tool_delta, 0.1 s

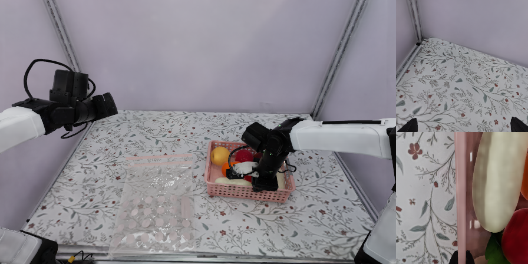R 183 592 416, -13 99 4, 12 -3 99, 5. L -324 394 587, -5 52 85, 96 -22 19, 89. Camera 668, -1 64 76, 100 1 0

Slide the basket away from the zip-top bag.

R478460492504500500495 L500500500
